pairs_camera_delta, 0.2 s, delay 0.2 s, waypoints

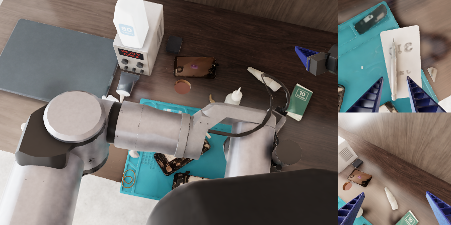R 309 -146 617, -32 -50 81, 93 -33 17, 103. L 195 117 733, 28 18 94, 77 54 -33, 42. Camera 777, 0 -33 -94

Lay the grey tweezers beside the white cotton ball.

L: position x=+3 y=+10 z=+16 rotation rx=-0.4 ry=-0.7 rz=-1.9 grip=-20
